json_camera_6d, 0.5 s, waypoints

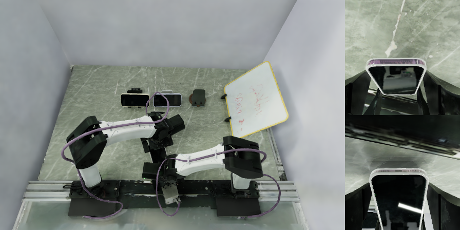R -45 242 944, -13 33 93, -94 25 -22, 76. L -72 145 946, -18 23 96, 94 -25 24, 76. Camera 965, 5 -52 -85
{"right": {"position": [-0.045, 0.242, 0.944], "rotation": [0.307, 0.910, -0.279, -0.943, 0.250, -0.222], "gripper": 0.076}, "left": {"position": [-0.072, 0.145, 0.946], "rotation": [-0.295, -0.941, 0.169, 0.939, -0.252, 0.235], "gripper": 0.076}}

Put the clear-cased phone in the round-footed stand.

{"right": {"position": [-0.045, 0.242, 0.944], "rotation": [0.306, 0.910, -0.278, -0.942, 0.249, -0.223], "gripper": 0.035}, "left": {"position": [-0.072, 0.145, 0.946], "rotation": [-0.295, -0.941, 0.169, 0.939, -0.252, 0.235], "gripper": 0.087}}
